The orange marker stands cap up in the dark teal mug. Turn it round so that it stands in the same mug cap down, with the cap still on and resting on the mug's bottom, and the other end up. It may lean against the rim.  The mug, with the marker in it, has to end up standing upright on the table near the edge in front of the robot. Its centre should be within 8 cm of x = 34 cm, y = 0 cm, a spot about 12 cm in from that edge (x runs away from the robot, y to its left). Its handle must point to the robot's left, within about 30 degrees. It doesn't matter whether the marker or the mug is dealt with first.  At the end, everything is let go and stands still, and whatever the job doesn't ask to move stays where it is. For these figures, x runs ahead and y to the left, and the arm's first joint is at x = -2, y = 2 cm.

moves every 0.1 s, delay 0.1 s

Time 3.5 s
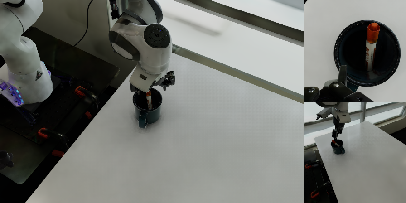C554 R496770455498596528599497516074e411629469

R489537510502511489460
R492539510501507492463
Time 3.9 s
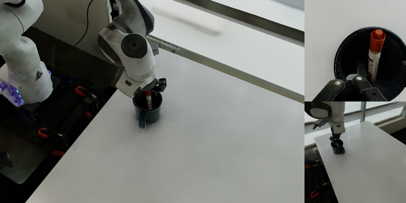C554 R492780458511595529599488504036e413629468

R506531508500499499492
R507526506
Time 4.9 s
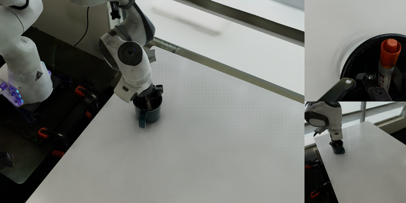C554 R492789460511595528599487503027e421632466

R509505502501497499472
R508505501501498500476
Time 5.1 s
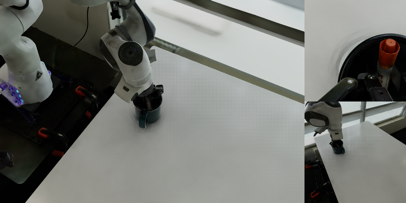C554 R493789460512595528599487505017e421633465

R505505501501499500483
R502493503501499500483
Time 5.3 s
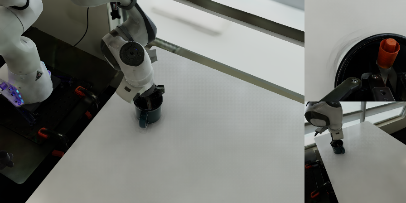C554 R494790460512595528599486505017e422633465

R500481505501500501483
R497464509497497503490
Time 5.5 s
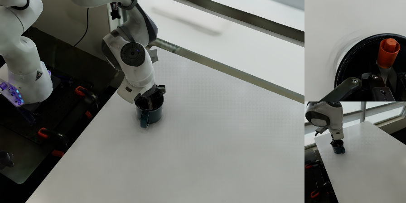C554 R494789460512595528599486505017e422633465

R495448513492495504490
R492439514484493507490
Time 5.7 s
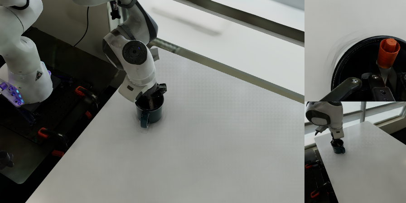C554 R496786462510596527599487509017e419632467

R487437513478492508490
R482446509478493508490
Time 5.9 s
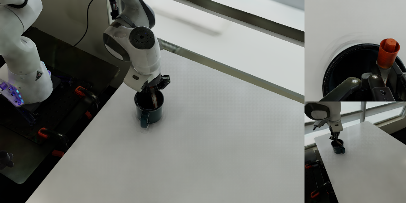C554 R498778465506598519598491516017e414629471

R479456505480495506490
R478471498486499505490
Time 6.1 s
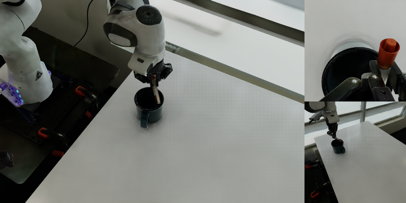C554 R498772467503600510597495522017e409628474

R479483494491501504490
R480490491494502503490
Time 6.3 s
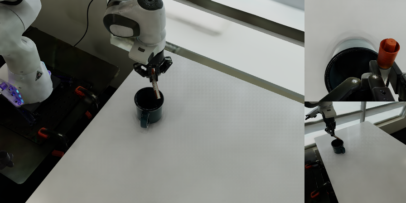C554 R497769468502600506597497523017e406627476

R482493491495502502490
R483493491496503502490
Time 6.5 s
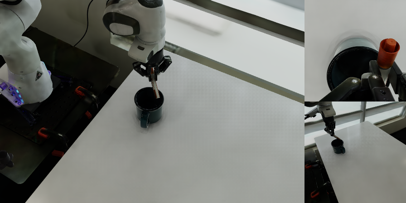C554 R497769468501600505597498524017e405627476

R484493491496503502490
R486492492497502502490
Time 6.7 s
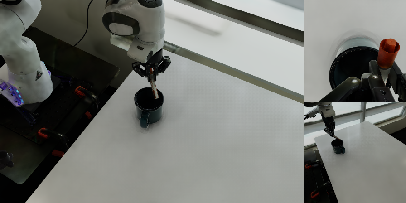C554 R495769468500600504597499523017e404626477

R490492493497502501490
R495494495
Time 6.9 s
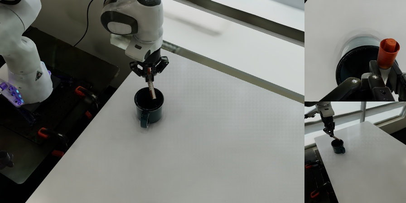C554 R493768467499600502598500522017e403626477

R498497496
hold
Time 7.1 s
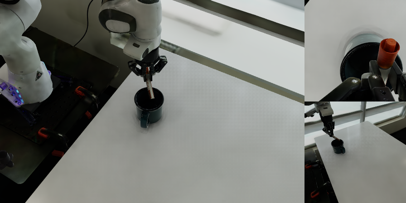C554 R492767466499600501598500521017e401626478

R501502499
R502503500
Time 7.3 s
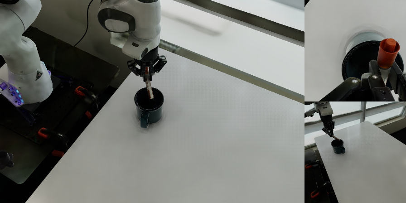C554 R492767466500600501598500521017e400626478

R502503501
R503502501
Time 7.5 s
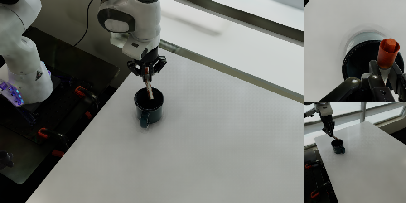C554 R492767465499600501598500520017e400626478

R503502501
R503502501
R503502501
R503502501
R503501501
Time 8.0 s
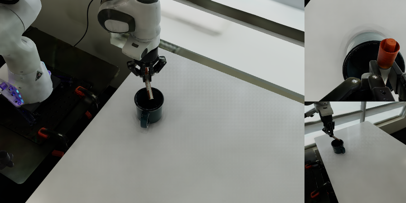C554 R492767466499600501598501521017e401626478

R504500501
R504500501
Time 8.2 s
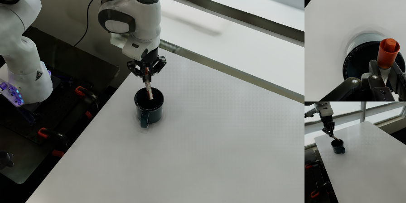C554 R492767466499600501598501521017e401626478

R503500501
hold
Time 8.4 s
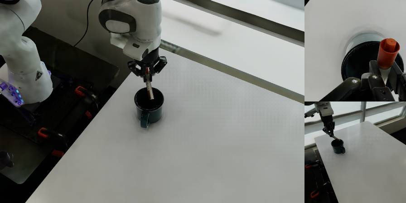C554 R493767466499600501598501521017e402626478

hold
hold
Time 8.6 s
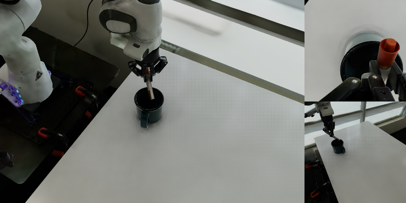C554 R493767466499600501598501521017e402626478

hold
R511503501495499498490
R523505502491499497490
R539510505485500496490
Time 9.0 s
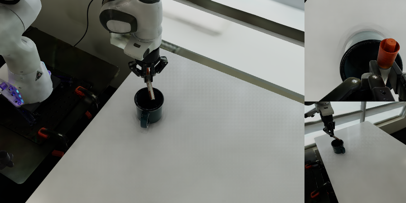C554 R494767465500600497597501523017e403626477

R550515508482501495490
R560522510479502494490
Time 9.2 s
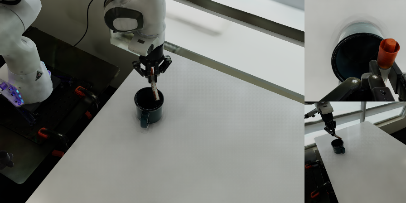C554 R498768465501599489597502523017e406627476

R567527512478503493490
R569539513476503493490
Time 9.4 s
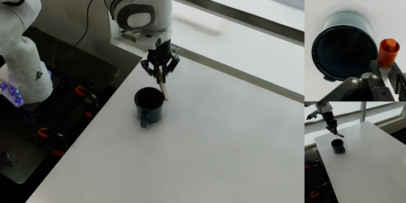C554 R509770465506596474597500524017e416630474

R570548512474503493490
R555562510478503495490
